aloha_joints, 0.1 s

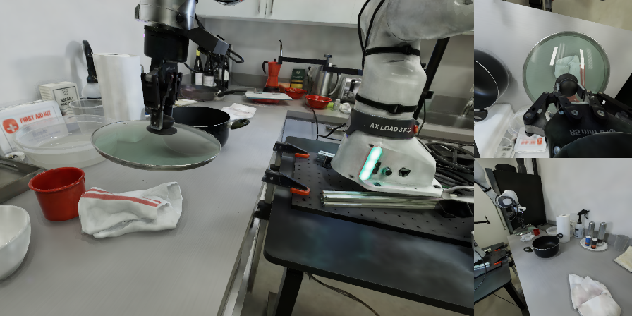R joints 18 0 1 -151 4 158 8, 430 158 197, 9 8 -99, -13 99 7, 46. Camera 181 562 352, 19 -87 -45, -96 -25 7
[0.314, -0.003, 0.020, -2.639, 0.072, 2.751, 0.134, 0.51]

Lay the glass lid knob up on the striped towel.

[0.380, 0.138, 0.065, -2.618, 0.065, 2.951, 0.277, 0.06]
